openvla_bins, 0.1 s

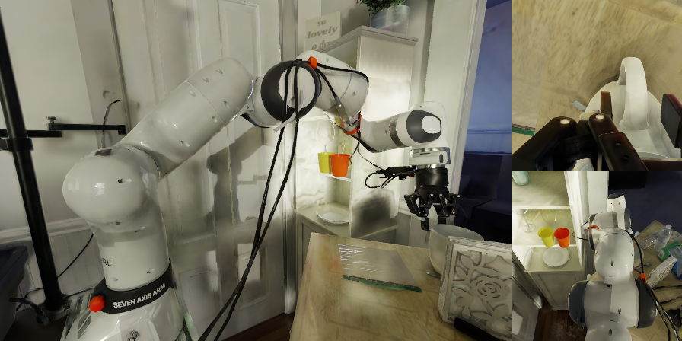R 497 157 578, 1 100 -5, 100 -1 -6, 42. Camera 452, -3 -98 -20

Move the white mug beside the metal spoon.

128 130 128 128 128 128 120
